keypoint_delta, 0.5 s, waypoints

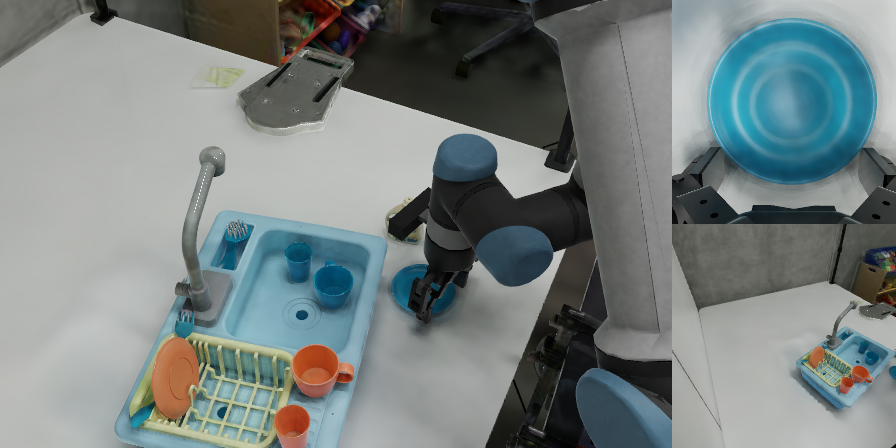R 162 874 665, 0 100 0, 67 0 74, 85. Camera 887, 0 73 69, 100 0 0

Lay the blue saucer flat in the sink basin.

R496496503508499509493499493
